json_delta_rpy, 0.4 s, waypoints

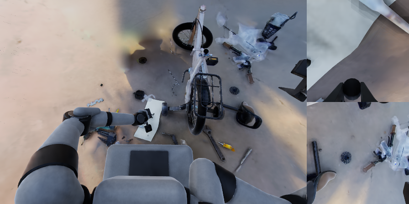R 380 -531 532, 69 11 -71, 67 -44 59, 89. L 400 66 61, 30 28 -91, -42 90 14, 16. Camera 89 -34 933, 43 1 -90, 0 -100 -1

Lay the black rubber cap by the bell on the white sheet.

{"right": {"position": {"x": 0.0, "y": 0.2, "z": -0.1}, "rotation": {"roll": 0.0, "pitch": 0.0, "yaw": 0.1}}, "left": {"position": {"x": -39.3, "y": -39.7, "z": -1.1}, "rotation": {"roll": 0.3, "pitch": 0.2, "yaw": 9.2}, "grip": 0.00}}
